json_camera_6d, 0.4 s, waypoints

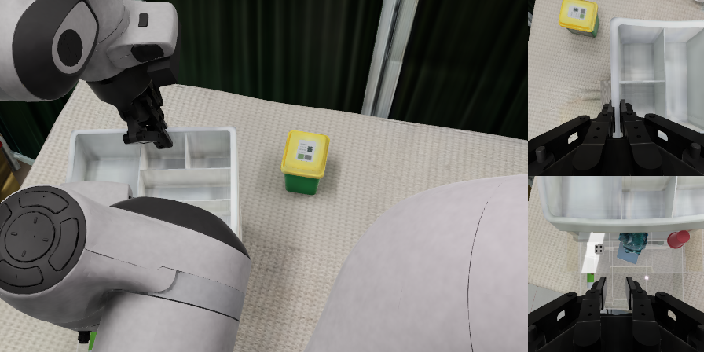R -160 143 686, -5 32 95, 100 1 5, 23. L -136 -55 804, 25 54 81, 3 83 -56, 5. Camera 869, 0 -57 -82
{"right": {"position": [-0.160, 0.143, 0.686], "rotation": [-0.010, -0.948, 0.319, 0.999, 0.007, 0.052], "gripper": 0.023}, "left": {"position": [-0.136, -0.055, 0.804], "rotation": [0.967, -0.167, -0.194, 0.030, 0.828, -0.560], "gripper": 0.005}}

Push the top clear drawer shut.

{"right": {"position": [-0.148, 0.168, 0.693], "rotation": [-0.019, -0.973, 0.230, 1.000, -0.016, 0.015], "gripper": 0.024}, "left": {"position": [-0.135, -0.052, 0.803], "rotation": [0.967, -0.169, -0.193, 0.032, 0.826, -0.563], "gripper": 0.000}}
